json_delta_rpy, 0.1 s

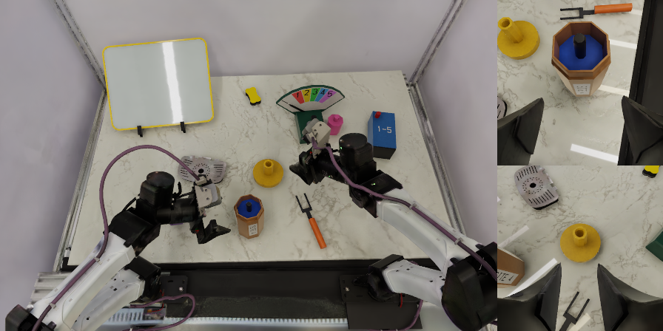R 290 -95 181, 59 71 -39, 77 -64 -1, 38. L 159 103 153, 25 -88 -42, -97 -26 -2, 86. Camera -165 11 963, 50 3 -87, 0 -100 -3

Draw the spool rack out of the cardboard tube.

{"right": {"position": {"x": -10.4, "y": 8.0, "z": 3.4}, "rotation": {"roll": 0.6, "pitch": -0.7, "yaw": 0.5}}, "left": {"position": {"x": 0.5, "y": 0.7, "z": 1.3}, "rotation": {"roll": -0.2, "pitch": -0.1, "yaw": 0.4}, "grip": 1.00}}
